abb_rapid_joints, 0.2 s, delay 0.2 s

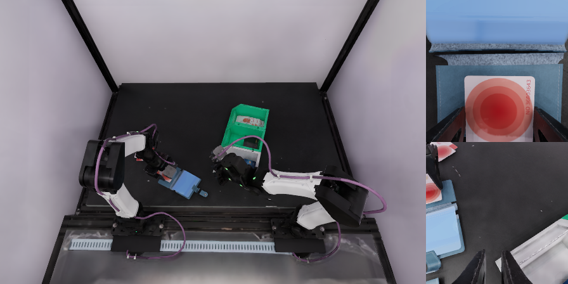R joints 60 82 35 8 10 12, 218 11 113, 54 58 -61, 70 -71 -6, 11. L joints -5 97 47 -46 19 114, 225 227 17, -13 -32 -94, -88 47 -4, 53. Camera -182 -3 965, 51 3 -86, 2 -100 -2
T_ROB_R: MoveAbsJ [59.9,81.7,35.4,8.3,9.8,12.0], vmax, fine, tool0;
T_ROB_R: g_MoveTo 11.1;
T_ROB_L: MoveAbsJ [-5.0,96.8,46.9,-46.0,19.0,114.0], vmax, fine, tool0;
T_ROB_L: g_MoveTo 52.7;

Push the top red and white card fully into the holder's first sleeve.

T_ROB_R: MoveAbsJ [67.1,88.5,26.0,34.1,8.6,6.6], vmax, fine, tool0;
T_ROB_R: g_MoveTo 0.0;
T_ROB_L: MoveAbsJ [-5.0,96.8,46.9,-45.9,18.8,114.0], vmax, fine, tool0;
T_ROB_L: g_MoveTo 47.8;
